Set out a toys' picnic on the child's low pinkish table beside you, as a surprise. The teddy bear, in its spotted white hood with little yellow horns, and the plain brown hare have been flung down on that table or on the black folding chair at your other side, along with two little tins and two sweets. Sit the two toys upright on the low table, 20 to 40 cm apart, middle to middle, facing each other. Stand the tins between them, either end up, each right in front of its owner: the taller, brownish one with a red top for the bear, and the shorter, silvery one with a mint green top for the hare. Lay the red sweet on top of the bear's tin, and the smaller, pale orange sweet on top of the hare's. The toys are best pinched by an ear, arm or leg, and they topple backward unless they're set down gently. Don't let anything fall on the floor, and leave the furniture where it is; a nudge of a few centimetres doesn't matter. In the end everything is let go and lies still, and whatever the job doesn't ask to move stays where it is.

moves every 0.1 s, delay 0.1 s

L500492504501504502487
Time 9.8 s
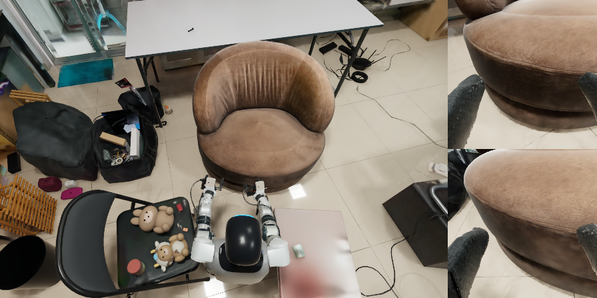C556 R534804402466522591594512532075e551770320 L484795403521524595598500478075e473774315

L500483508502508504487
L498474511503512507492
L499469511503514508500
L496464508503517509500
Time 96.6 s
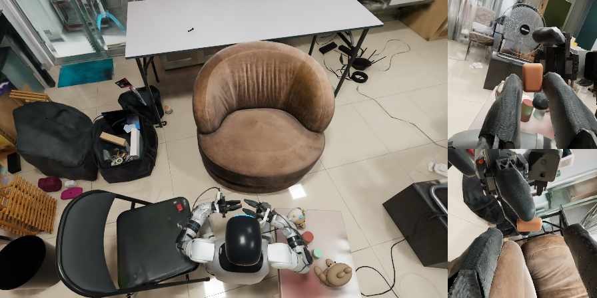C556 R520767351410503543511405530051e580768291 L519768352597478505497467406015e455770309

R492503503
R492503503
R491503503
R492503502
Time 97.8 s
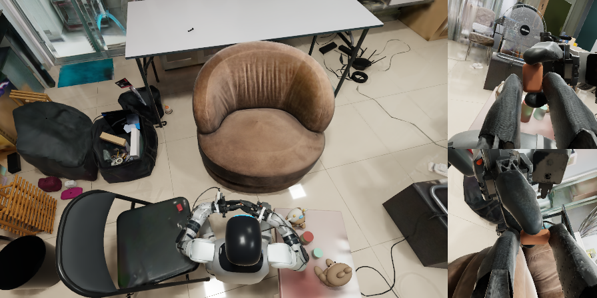C556 R516768353410505543509405531023e577770293 L519768353597478505497467406015e455770309

hold
hold
L500501499500500500529
L500501499500500500529
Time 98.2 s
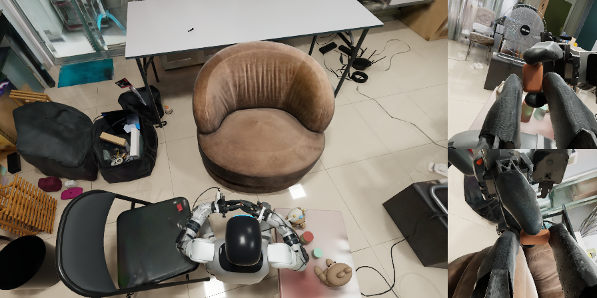C556 R516768353410505543509405531023e577770293 L519768353597478505497467406017e455770309

L500501500500500500522
hold
hold
hold
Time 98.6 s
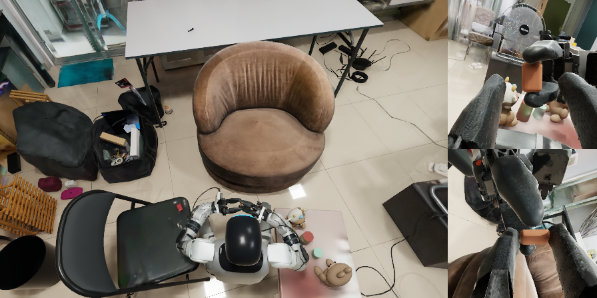C556 R516768353410505543509405531023e577770293 L519768352597478505497467406042e455770309

hold
L495501500
L489502500
R508505499498502497490 L479504499
R516510499496505494490 L471505500
R525515498494507490490 L466505500500498500500
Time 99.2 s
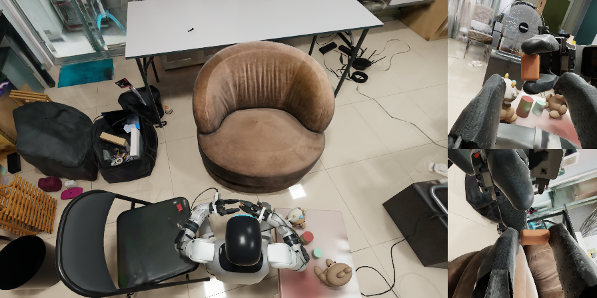C556 R517769353410508544507405531023e578770292 L515770352598479504496467406042e453769308

R529515499493509489490 L464505501500498501500
R532516497491509487490 L466506503500498506500
R534517495490510486490 L469507504499498511500
R535518493490510485490 L471507505499497516500
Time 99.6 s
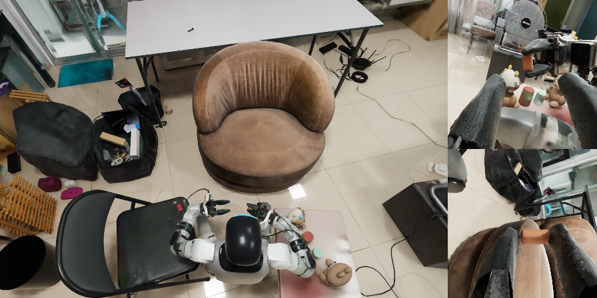C556 R528776351418526550496409540023e582766286 L504772352599484505499467406042e449766306

R536519492490510485490 L471508505498496518500
R525511495493507490490 L480505504499497513500
R525512494493506490490 L480505504499497513525
R529515492491507488490 L477505505499497515525
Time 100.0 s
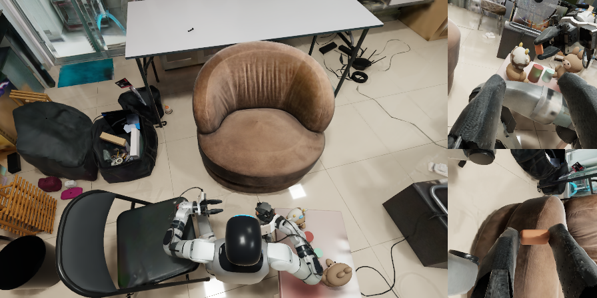C556 R538782347428544554486415551023e586760279 L495775353600502507507466406047e443760306

R525514492492506490490 L479504505499497514514
R526513492493507489490 L478504505499497514500
R530515490492508488490 L476504505500496515500
R528514491493507488490 L477503505500496514500
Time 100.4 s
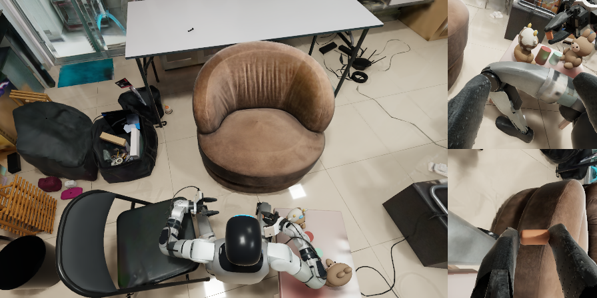C556 R547787343438558553479423560023e587756276 L489778354598519509515466407066e440756305

R530514492493507487490 L477503505500496514500e491481499
R533516490492507486490 L474504505500496515500
R531516489492507488490 L476504504499497514500
R533515489493507488490 L477504504499497513500
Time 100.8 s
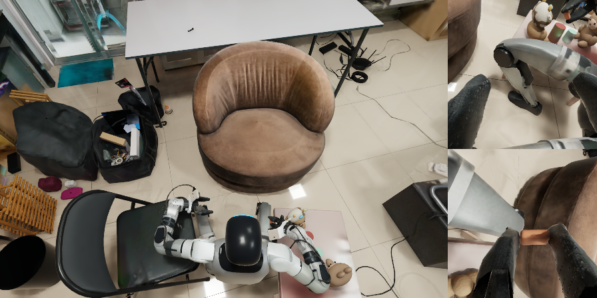C556 R556792339451571551474433569023e588752272 L481779355593536511523470407066e437749305

R537516488493508486490 L473506504499496516500
R538516488493508486490 L472506503499496515500
R539515488493508486490 L472505503499496515500
R541516486492508485490 L470506503499497515500
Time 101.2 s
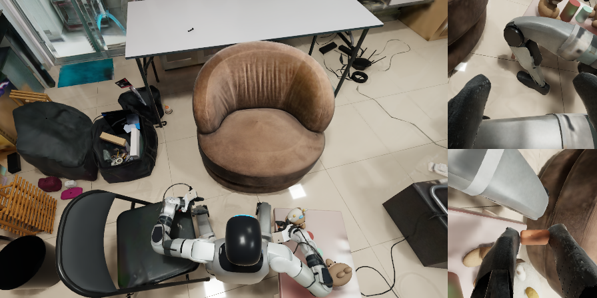C556 R566797335465580548471442576023e588749269 L474781355585551513530473408066e435745305

R540515486492508486490 L471505503499497515500
R541515486492508486490 L470505503499496515500
R543515485492508485490 L469505502499496516500
R541514484492508485490 L470504503500496515500
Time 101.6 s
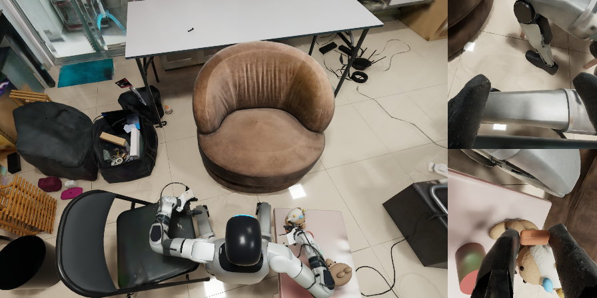C556 R577801330480588542470453583023e588746267 L465784355576564513535478409066e434742305

R542514484492508485490 L469504504500496515500
R543514483492508485490 L468504504500496516500
R542514483492508485490 L469503504499496515500
R542514481492509485490 L468503503499496515500
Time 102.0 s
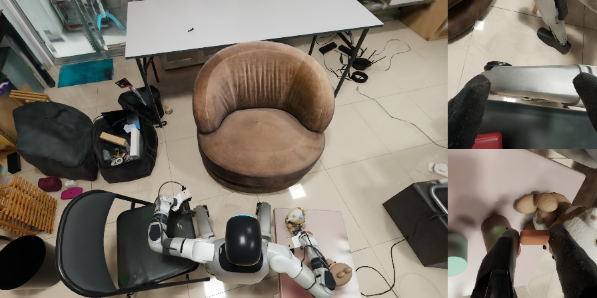C556 R589806325497593536470465589023e589745266 L457786356564576514540484410066e434739305

R543515479491509485490 L467503503499496516500
R541514480491508486490 L468502502499496515500
R541514478490508485490 L469502502500496515500
R540512479491508485490 L469502502500496514500
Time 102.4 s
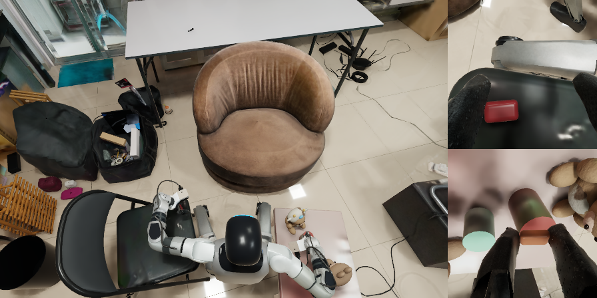C556 R601810319513596527474477594023e589745266 L449787357551585514543489410066e434737306

R537511480491507486490 L471501502500496514500
R528508485494505490490 L477499503500496510500
R524507486494505491490 L480498502500496508500
R522505487495504491490 L482498502500497507500
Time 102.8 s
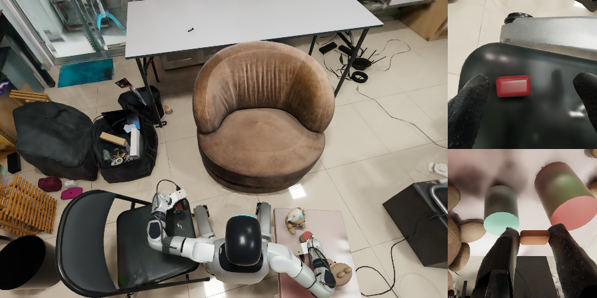C556 R610814314525595518477488597023e589746267 L442788357540591515546494411066e434736306

R521505487495504492490 L483498501500497507500
R518505487495504493490 L484497501500497507500
R516504489495504494490 L486497501500497506500
R515503490496503494490 L486497502501497505500
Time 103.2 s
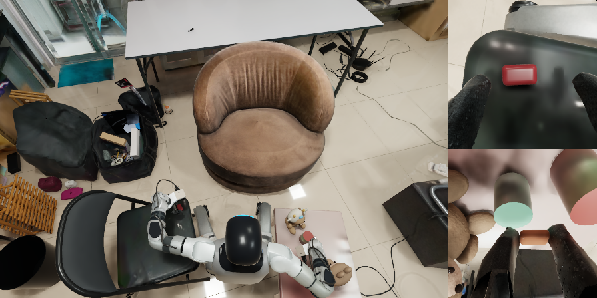C556 R614815312532594514480493598023e589747268 L439789357534593514547496412066e434736307

R515503489496503494490 L486497502501497505500
R515503489496503494490 L486496502501497505500
R514503490496503495490 L487496502501497505500
R511502491497502496490 L489496502501497504500
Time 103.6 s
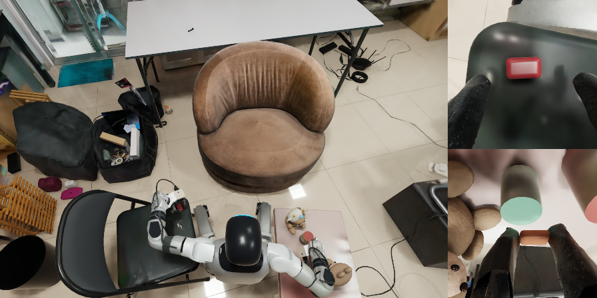C556 R617816310536593510481496598023e589748269 L438789357531594514547498412066e434736307

R509500492498502497490 L490496502501497503500
R508499494498502497490 L492496502501498502500
R507499495498502497490 L492496502501498502500
R507499494498501498490 L493496502501498502500
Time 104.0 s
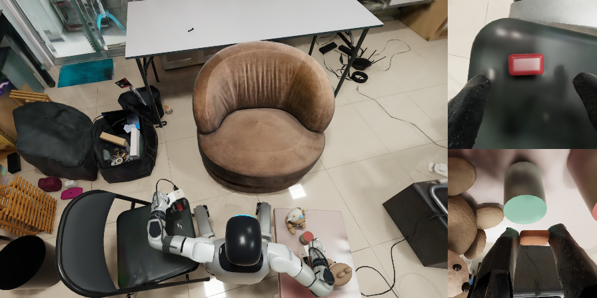C556 R617817310537593509482498598023e589748269 L436789357529595514548499412066e434736307

R507500494 L495497501
R505499496 L497497501
R504499498 L498498501
R503499499 L498499500
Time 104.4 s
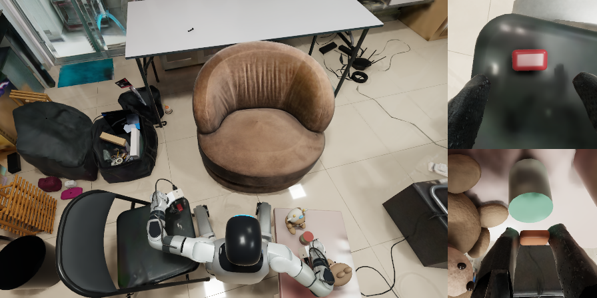C556 R618817309538592508483499598023e589748269 L435789358528595515549499413066e434735307

R502499499 L499499500
hold
hold
hold
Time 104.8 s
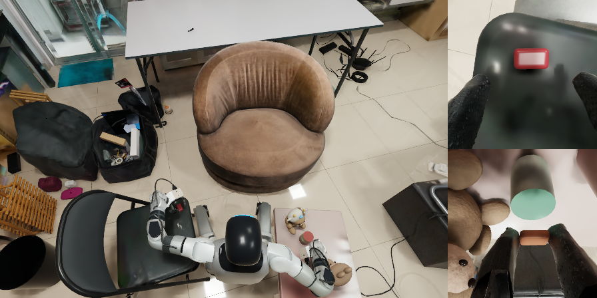C556 R619817308538592507483500599023e589748269 L435788358527595515549500413066e434735307

hold
R500506501500500499490 L503510501
R500510501 L505518502
R500511499 L505519502
R499511498500501499490 L504518500
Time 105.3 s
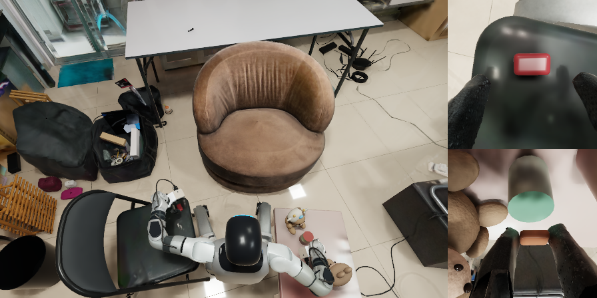C556 R619818309539592507482500598023e589749270 L436791359528595516549500413066e434737308

R499510499 L504516500
R499510499 L504516500
R500508499 L503513500500500500500
R499507499 L503512500
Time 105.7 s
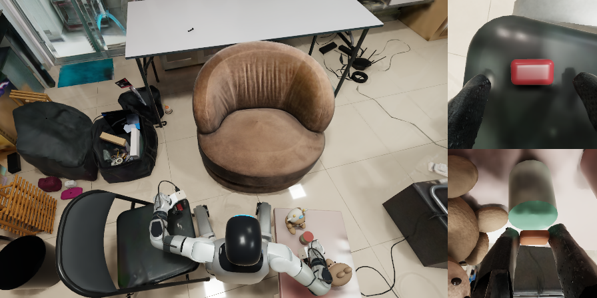C556 R619821309540591507483500598023e588751271 L437796359528595516550500413066e435740308

R499507499 L504511500
R498507499 L504511501
R498506499 L503508500
R498505500 L502507500
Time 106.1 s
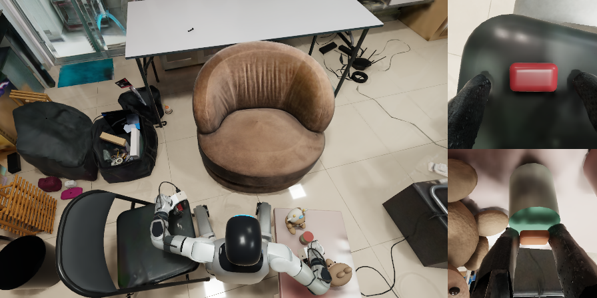C556 R620823308540591507483500598023e588752271 L438799359527595517550500414066e435741309

R499504500 L502505500
R498503500500500500519 L502505500499501500460
R498503499500500500519 L503503500500501500460
R498502500500500500515 L503503500500501500460
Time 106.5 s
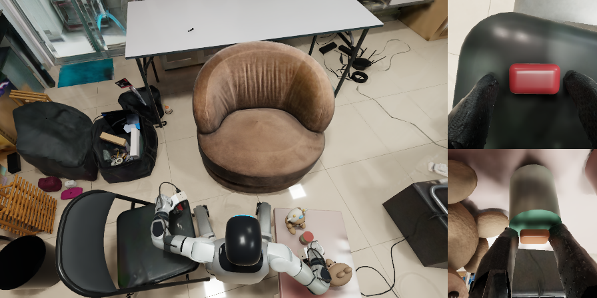C556 R620823308541591507483500598031e588753271 L438800359527595517551501414046e436742309

R497502500 L503502500500501500462
R498501500 L502502499499501499462
L502502499499501499463
L502502499
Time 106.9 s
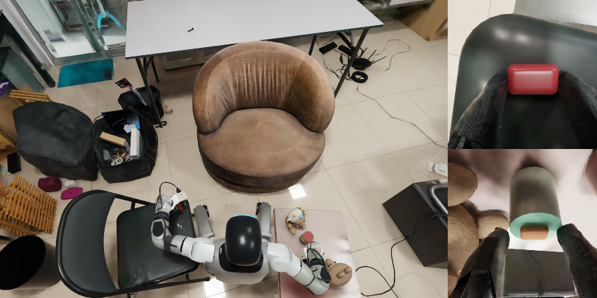C556 R619824308541591507483500598040e588753271 L438800360527595517550501413039e436742309

L502502499
L501502499
L502502499
L501502499
L501502499
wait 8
R498494500 L501489500
R495487499 L501477500
R491479500 L514475503502501494490
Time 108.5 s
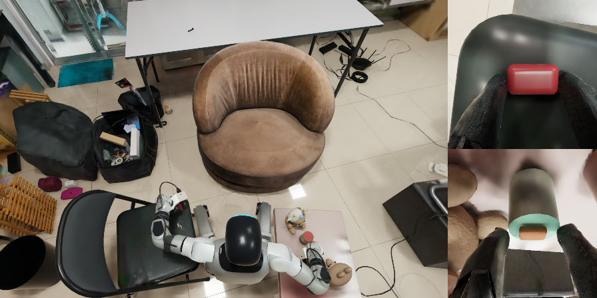C556 R618823308541591507482500598040e588752271 L438799359527595515549500413039e436742309

R490474501 L527477508505502488490
R483475507505498504500 L539482510506504484490
R478478512507496507500 L541483509506504483490
R482485512507497507500 L531487507505503487490
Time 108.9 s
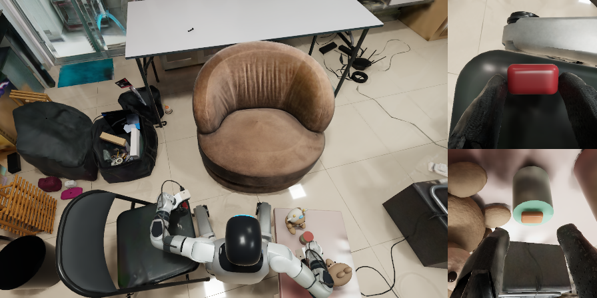C556 R614815308539592509481499598040e588748267 L447794359540591515545495411039e435740308

R480488515508495509510 L531485506505502486490
R477490516509493511510 L534483506505503484490
R478492514508494510507 L530484505505503486490
R476490516509494511500 L531482504505503485490
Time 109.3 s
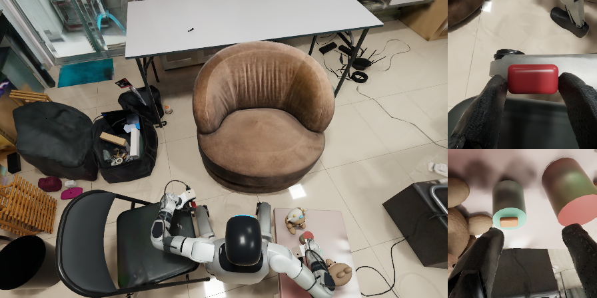C556 R608812312530594519476488596049e588745265 L459792360555582515540490409039e435742308

R473488517510493513500 L534480504506503484490
R477490513508494512500 L529481504505503486490
R475488515509493512500 L530480504506503485490
R471486517511492514500 L533478503506503483490
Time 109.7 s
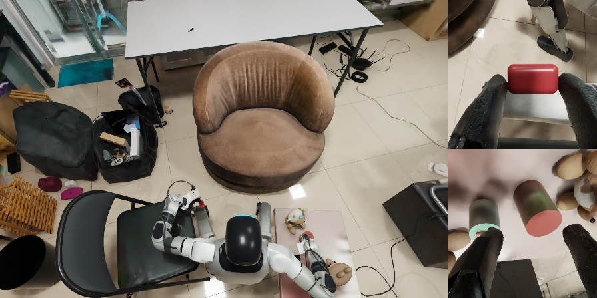C556 R600809318516594531471475592050e588743263 L470788359568572515535486407039e436744308

R477489513509494511500 L526481503505503486490
R475487513509494512500 L526480503505503486490
R470484515510493514500 L528480503506503485490
R463480517512492517500 L536477502507504481490
